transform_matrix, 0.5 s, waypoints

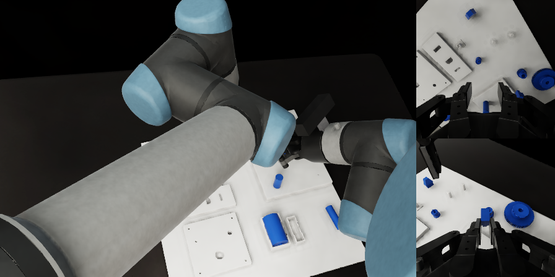R 607 -159 73, 48 55 -69, 75 -66 0, 12. L 579 -57 129, -7 -16 -98, 91 -42 0, 39. Camera 153 -10 755, 57 -1 -82, -2 -100 0
right matrix: 0.452 0.755 0.475 0.607 0.515 -0.656 0.551 -0.159 0.728 -0.004 -0.686 0.073; gripper: 0.012
left matrix: 0.415 0.907 -0.071 0.579 0.893 -0.421 -0.160 -0.057 -0.175 0.003 -0.985 0.129; gripper: 0.039

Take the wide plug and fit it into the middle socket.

right matrix: 0.380 0.831 0.407 0.596 0.567 -0.556 0.607 -0.143 0.731 0.000 -0.682 0.083; gripper: 0.000
left matrix: 0.416 0.906 -0.072 0.593 0.892 -0.422 -0.159 -0.073 -0.174 0.002 -0.985 0.125; gripper: 0.031
